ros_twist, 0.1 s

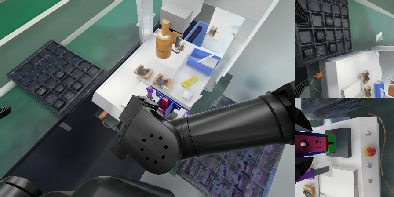R 355 10 185, 43 -18 -89, 39 92 0, 47. L 262 550 204, 71 -38 -58, -47 -88 1, 94. Camera 160 -9 711, 42 12 -90, 26 -96 0

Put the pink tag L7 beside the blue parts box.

right_twist: {linear: {x: 0.000, y: 0.000, z: 0.000}, angular: {x: 0.00, y: 0.00, z: 0.00}}
right_gripper: {position: 0.024}
left_twist: {linear: {x: 0.000, y: 0.000, z: 0.000}, angular: {x: 0.00, y: 0.00, z: 0.00}}
left_gripper: {position: 0.094}
